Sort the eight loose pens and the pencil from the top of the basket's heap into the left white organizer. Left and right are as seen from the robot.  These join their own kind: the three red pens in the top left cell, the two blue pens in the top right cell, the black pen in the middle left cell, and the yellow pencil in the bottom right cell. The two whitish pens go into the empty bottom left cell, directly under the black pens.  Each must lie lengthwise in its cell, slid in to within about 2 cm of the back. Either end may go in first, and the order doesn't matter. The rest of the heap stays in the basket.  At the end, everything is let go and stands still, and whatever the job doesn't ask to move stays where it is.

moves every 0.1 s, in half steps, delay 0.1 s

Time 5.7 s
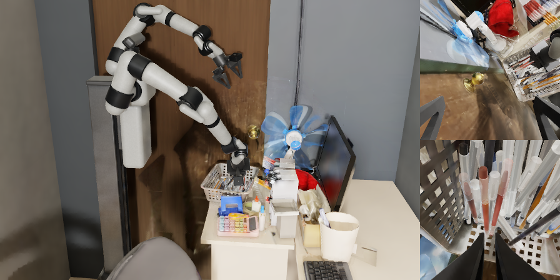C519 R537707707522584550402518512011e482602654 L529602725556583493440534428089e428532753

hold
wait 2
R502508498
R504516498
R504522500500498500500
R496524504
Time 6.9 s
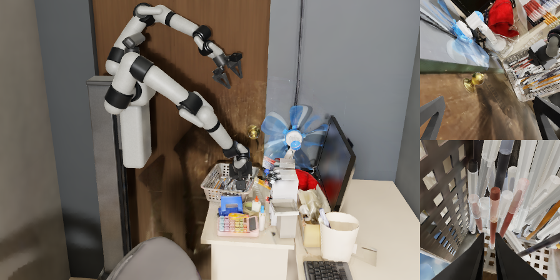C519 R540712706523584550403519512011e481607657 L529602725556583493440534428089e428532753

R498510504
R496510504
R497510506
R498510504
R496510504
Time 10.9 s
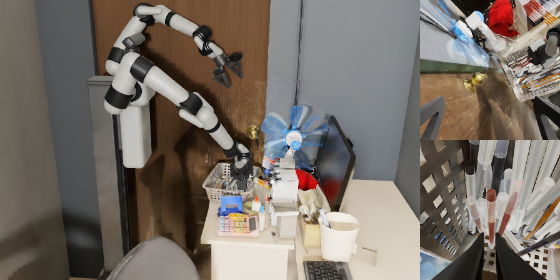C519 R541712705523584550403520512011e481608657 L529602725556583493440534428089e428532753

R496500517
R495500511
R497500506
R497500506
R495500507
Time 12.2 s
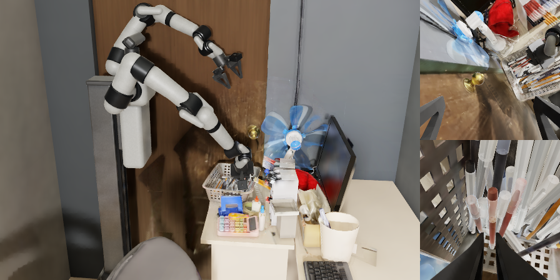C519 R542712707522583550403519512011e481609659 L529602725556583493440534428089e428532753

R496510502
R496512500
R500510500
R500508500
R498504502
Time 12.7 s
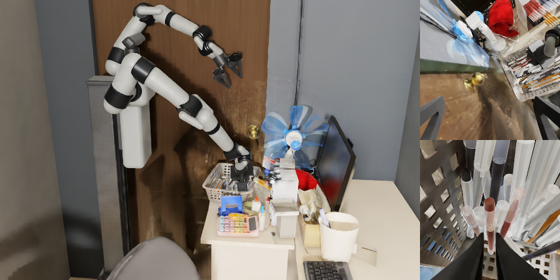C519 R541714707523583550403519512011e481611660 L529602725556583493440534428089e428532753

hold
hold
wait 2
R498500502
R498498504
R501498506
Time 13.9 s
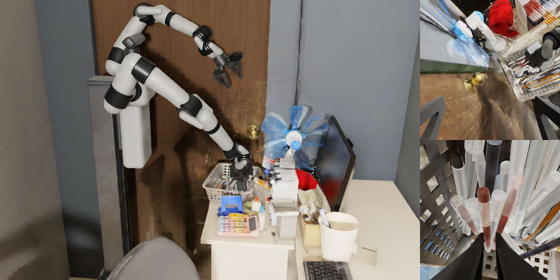C519 R541714709522583551402519511012e481611661 L529602725556583493440534428089e428532753

R504504498
hold
hold
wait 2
R502500498500500500495
R502500498500500500495
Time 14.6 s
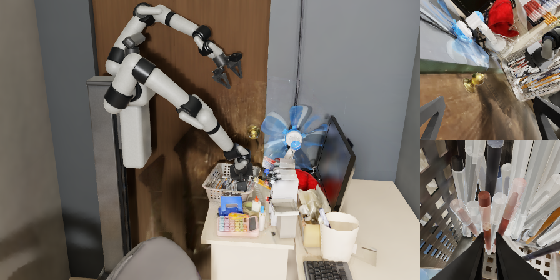C519 R541715709522583551403519512011e481612662 L529602725556583493440534428089e428532753

R502500498500500500495
R500502498498500500495
R500502498500500500495
R500502498500500500495
R500502498500500500509
R498494498
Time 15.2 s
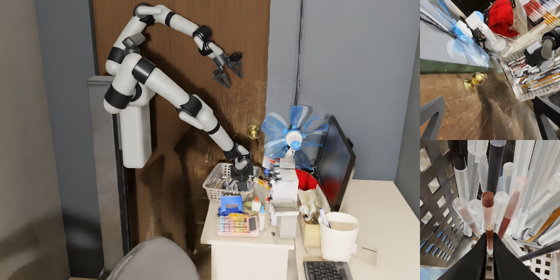C519 R541714710523583551403519512006e481611662 L529602725556583493440534428089e428532753

R498490498
R498482502
R500482500
R506484495
R508490495
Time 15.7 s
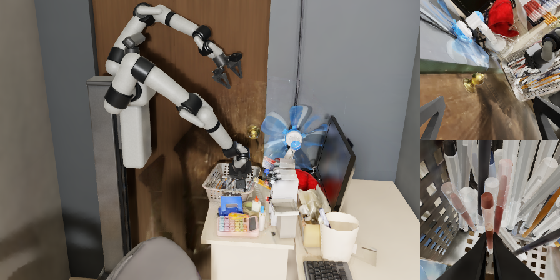C519 R540713711522583552402519511006e481609661 L529602725556583493440534428089e428532753

R508494495
R506494497
R506494499
R506494497
R504496500
R504496500
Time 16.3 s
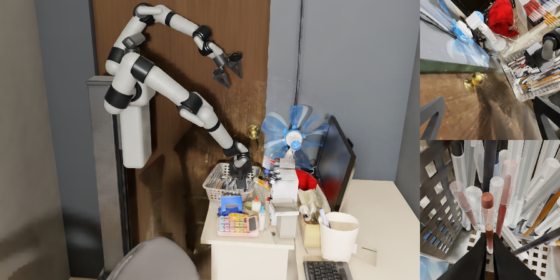C519 R540712710522583551402519511006e481608661 L529602725556583493440534428089e428532753

hold
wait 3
R500486500
R500472500
R505444491498516504500
R506424483497532508500
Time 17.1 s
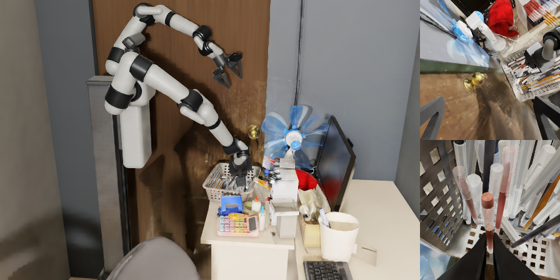C519 R539708710522583551402518513006e481604659 L529602725556583493440534428089e428532753

R510410479497538508500
R514408476497538508500e492420457
R510412475495536509500e488430457
R508416475497538508500
R507416473497538510500
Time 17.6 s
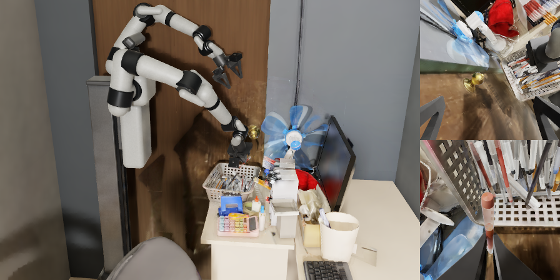C519 R540687707529587540411509544006e480584651 L529602725556583493440534428089e428532753

R508414479497538510500
R508418479497536508500
R504428478497536508500
R503444474497538510500e484470478
R505456473497538510500e488482477
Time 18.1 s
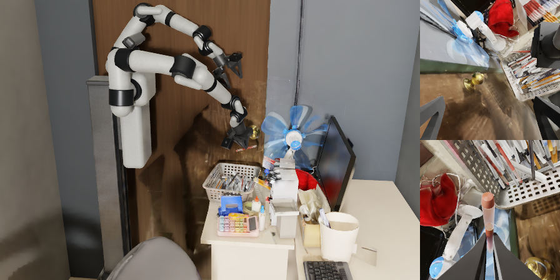C519 R540668701531591527430502572006e476571646 L529602725556583493440534428089e428532753

R503470470499536510500
R499480466497536510500
R503480470497538510500
R505478473499538510500
R505484469497536510500
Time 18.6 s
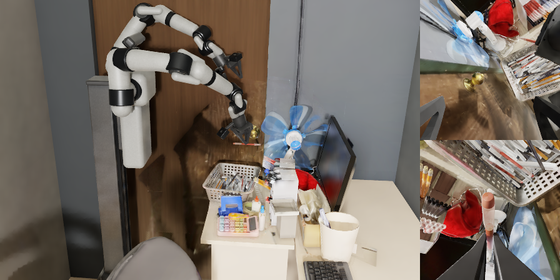C519 R540662695528595515458498591006e473567643 L529602725556583493440534428089e428532753

R504488463497538510500
R505488469497538510500
R507488469497538510500
R507488471499534508500e496502484
R506490475499528506500e496504482
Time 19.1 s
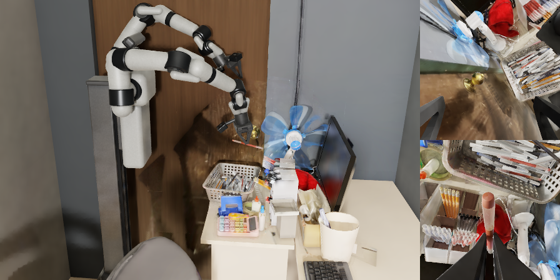C519 R540659687521598504490498600006e472565642 L529602725556583493440534428089e428532753

R504494479501524506500
R499504488500514504500
R503502488498512502500
R503500488498514502500
R503498488500514502500
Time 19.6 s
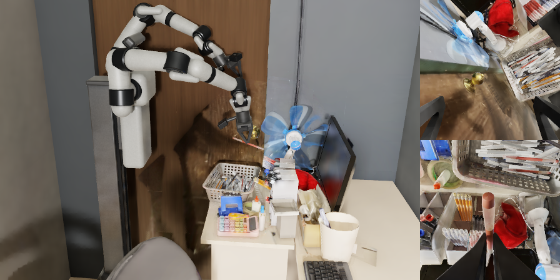C519 R540657684517598500506499600006e472565640 L529602725556583493440534428089e428532753

R503500486498514504500
R502500484498514504500
R505500485498514502500
R503500492500508502500
R503502494
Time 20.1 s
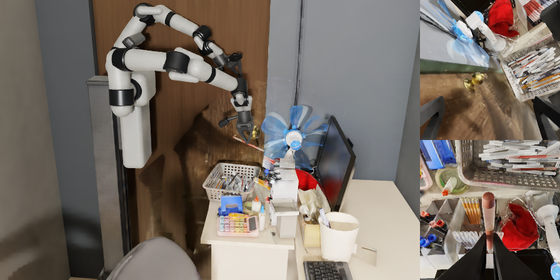C519 R540656681514599498516500599006e471565639 L529602725556583493440534428089e428532753

R504502496
hold
hold
R520518496
R539536492500500504500
R545546491
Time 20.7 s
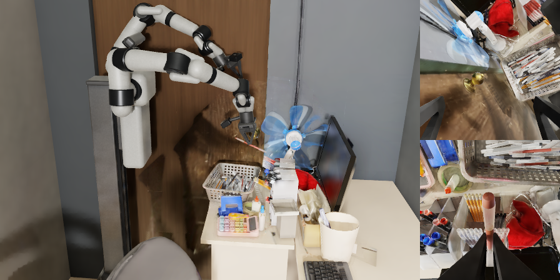C519 R544658678514599497519500598006e473567640 L529602725556583493440534428089e428532753

R539546506501496508500
R537536506503496508500
R535530505503498508500
R532528501501498506500
R532526503
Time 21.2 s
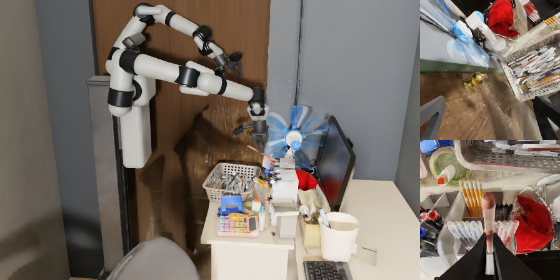C519 R555665676509600499519500598006e481580648 L529602725556583493440534428089e428532753

R531526507
R533526507
R529532507500498498500e519554488
R530538497497498494500
R514530495498500498514
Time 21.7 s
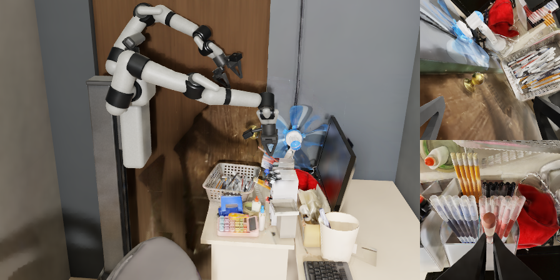C519 R565669676511599499518499598007e487590656 L529602725556583493440534428089e428532753

R498518498498498502508
R498506500
hold
hold
hold
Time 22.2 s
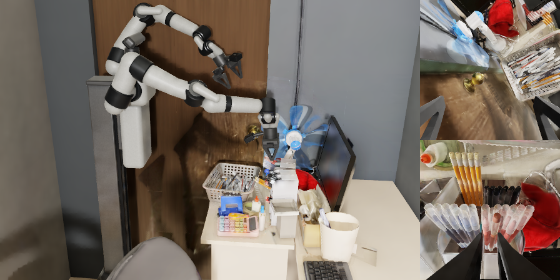C519 R566672675511599498519500598015e487595654 L529602725556583493440534428089e428532753

hold
R490484503
R480468504
R487446507501502492500
R488454503503504492500e476450458
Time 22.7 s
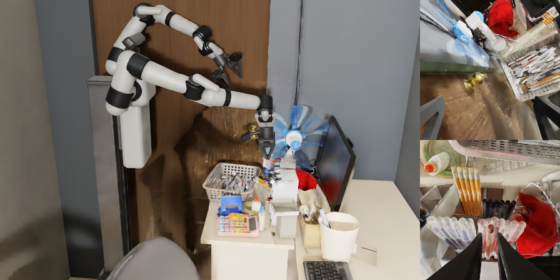C519 R562671677509600497515502599015e485589655 L529602725556583493440534428089e428532753

R468458499501504492500e467448417
R460472486499506494500
R470480481497506494500
R483480494499504494500
R483490496
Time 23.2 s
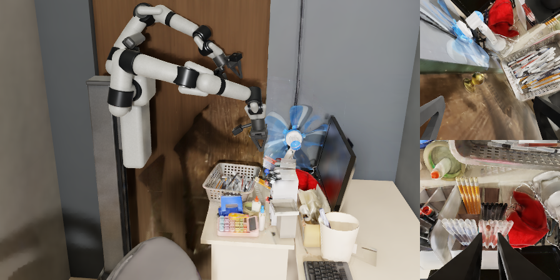C519 R554664679515599498517500599015e479578644 L529602725556583493440534428089e428532753

R486494497
R489494495
R491494495500504498500
R493496495
R492496497
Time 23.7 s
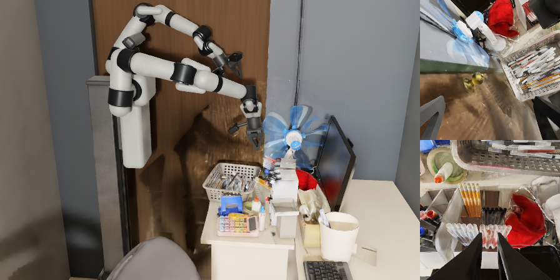C519 R551662679516599497517500599015e477575641 L529602725556583493440534428089e428532753

R492496497500502498500
R494496497
R498496496
R502498496
hold
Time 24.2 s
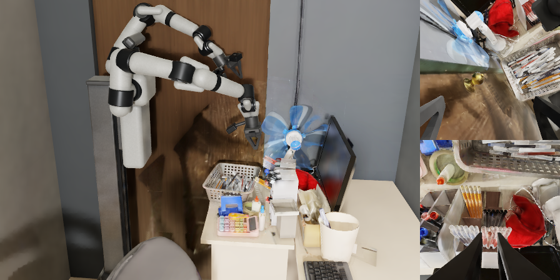C519 R549662679517598497516501599015e476573640 L529602725556583493440534428089e428532753

hold
hold
hold
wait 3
R497512506498484498500
R493524513496470496500
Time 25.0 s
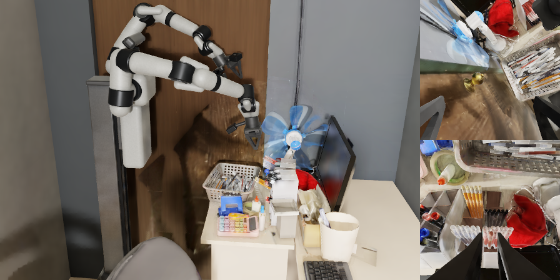C519 R549662679518598497516500599015e476574640 L529602725556583493440534428089e428532753

R490534517494462497500
R488538523496460496500
R486538524496460498500
R486538520494462499500
R486538524494460499500
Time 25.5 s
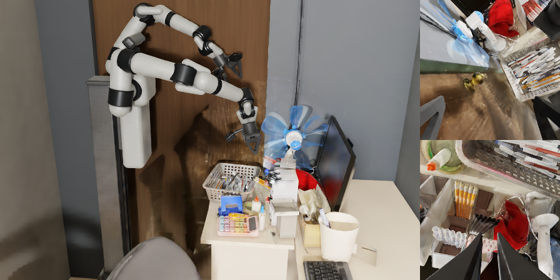C519 R548669681523597499486505599015e477576641 L529602725556583493440534428089e428532753

R486538524494460499500
R486536524494462499500e508528503
R486536522494462497500e508528501
R486536524498462498500
R488536521496462498500
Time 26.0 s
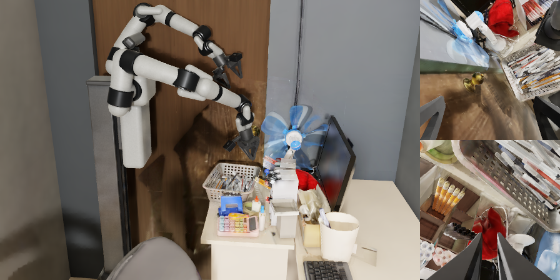C519 R546677685526596501454511588015e479582643 L529602725556583493440534428089e428532753

R486538524494462499500
R487536525494460497500
R488534525496460496500
R490534521496462496500
R490536523496462496500
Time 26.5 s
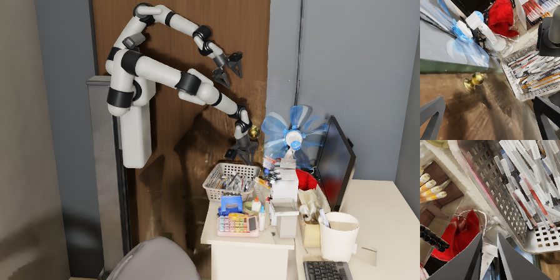C519 R544685689528596506428517567015e481585646 L529602725556583493440534428089e428532753

R490536523496462496500
R492538523496462496500
R492540523494462497500
R492544521494462497500
R492544521496464496500
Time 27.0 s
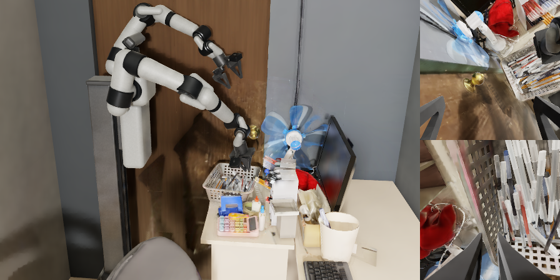C519 R542695693529595510411523539015e482590651 L529602725556583493440534428089e428532753

R494530517498476498500
R495526513498484500500
R501524510498486500500e501508532
R499526506498488500500e501506534
R499518512500490498500
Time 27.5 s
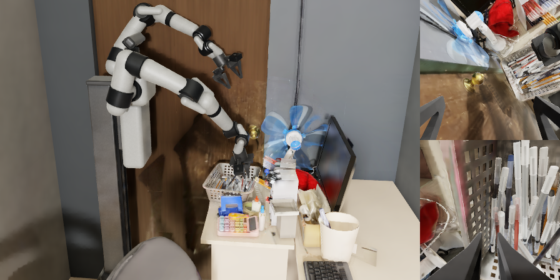C519 R542703693528595512406524522015e482594655 L529602725556583493440534428089e428532753

R504510518502492498500
R499512510500492500500
R496516504498492500500
R499514506500492500500e500504520
R497512508500494500500e500504520
